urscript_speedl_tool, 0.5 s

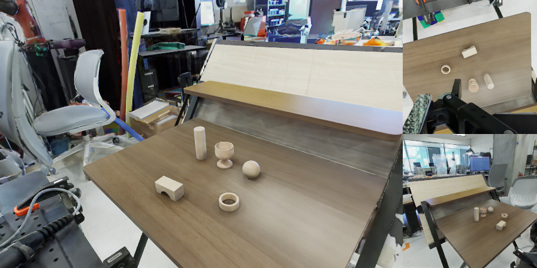R -194 -88 347, 6 98 17, -54 -11 83, 88. Camera 355, -3 44 90, 100 7 0

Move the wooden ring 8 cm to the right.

speedl(in_tool([-0.040, -0.032, 0.093, 0.04, 0.03, 0.15]), a=5)
rq_move(2)
